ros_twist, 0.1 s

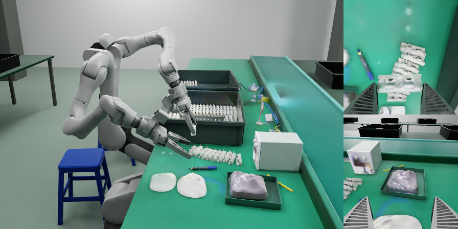R 472 -491 194, 86 7 -50, 9 -100 1, 119. L 482 -181 170, 41 -2 -91, 4 100 0, 87. Camera 534 -1766 818, -10 93 -34, 99 10 0

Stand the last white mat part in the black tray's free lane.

right_twist: {linear: {x: 0.000, y: 0.000, z: 0.000}, angular: {x: 0.00, y: 0.00, z: 0.00}}
right_gripper: {position: 0.119}
left_twist: {linear: {x: 0.074, y: 0.264, z: 0.075}, angular: {x: 0.00, y: 0.07, z: 0.01}}
left_gripper: {position: 0.082}
